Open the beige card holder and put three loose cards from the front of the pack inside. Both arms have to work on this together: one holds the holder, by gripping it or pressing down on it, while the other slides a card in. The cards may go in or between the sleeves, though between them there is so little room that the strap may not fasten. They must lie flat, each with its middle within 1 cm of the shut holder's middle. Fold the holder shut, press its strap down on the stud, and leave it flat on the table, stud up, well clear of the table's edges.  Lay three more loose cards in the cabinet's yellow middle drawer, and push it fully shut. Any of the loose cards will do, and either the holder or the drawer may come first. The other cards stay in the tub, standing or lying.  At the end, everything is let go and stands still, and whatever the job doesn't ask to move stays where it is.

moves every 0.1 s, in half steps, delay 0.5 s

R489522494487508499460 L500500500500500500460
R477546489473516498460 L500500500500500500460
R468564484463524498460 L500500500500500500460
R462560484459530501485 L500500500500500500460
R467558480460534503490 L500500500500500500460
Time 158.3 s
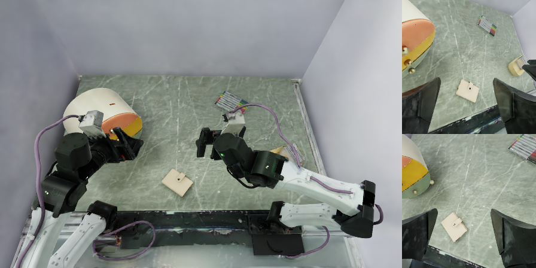C559 R513669349466540585593526525089 L449662342537533587586453481088

R469546480460536506500 L500500500500500500471
R466548477459536507500 L500500500500500500491
R466554475456534505500
R467558472456534503500
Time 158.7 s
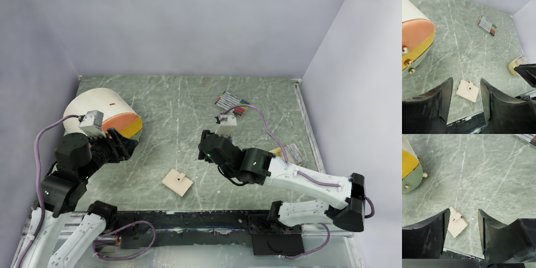C559 R509679348474552581596523516041 L449662342537534587586453481037

R467558470456534503500
R467556472456536503500
R466556475456536503500
R465556473455536501500
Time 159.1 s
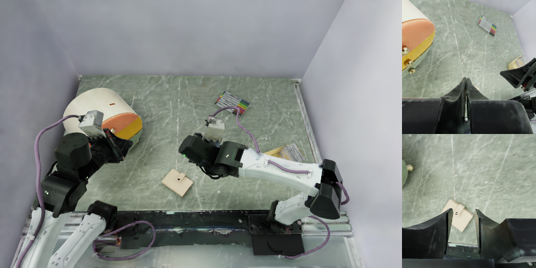C559 R504689346487568572597523496036 L449662342537534587586453481000

R468556476455536499500
R482534481467528501500
R484530483469526500500
R484522483472524502500
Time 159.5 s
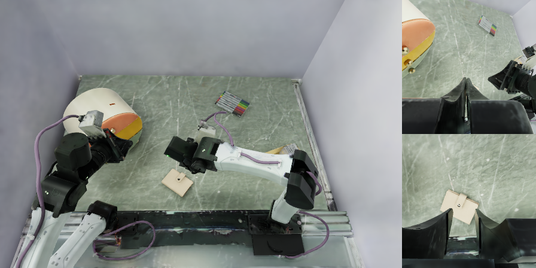C559 R498701342497583556596519478036 L449662342537534587586453481000

R479524488473522500500
R486518491479518498500
R492514490481516498500
R494506491484514499500
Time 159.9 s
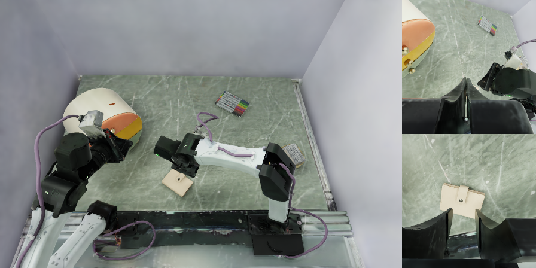C559 R492711339505592539592512461036 L449662342537534587586453481000

R492506493485514499500
R493508495485514497500
R495508495487512497500
R495506497487512497500
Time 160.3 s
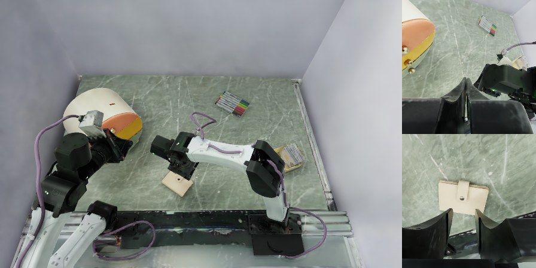C559 R489717337507596527588507453036 L449662342537534587586453481000

R495504497487512497500
R498502498489510498500
R500498498493508497500
R504494499495506497500
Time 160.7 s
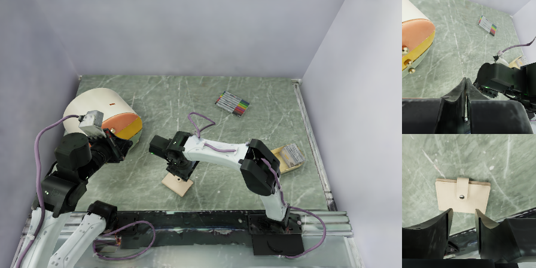C559 R487719336508598521586504449036 L449662342537534587586453481000

R504492501497506497500
R504492501497506497500
R504492501497506497500
R504490501499504496500
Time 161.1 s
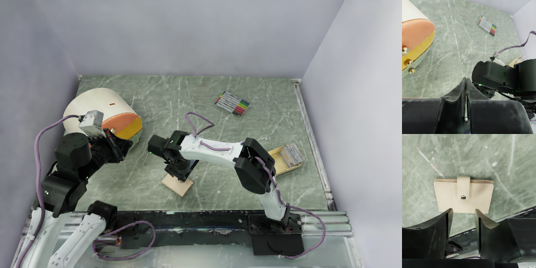C559 R486722335509598515584501446036 L449662342537534587586453481000

R505492503
R506494501
R506498501
R504500501
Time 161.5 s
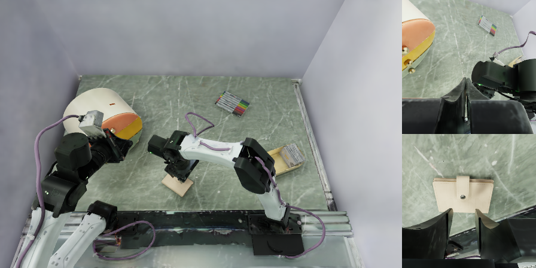C559 R486722335509599514584500445036 L449662342537534587586453481000

hold
hold
hold
hold
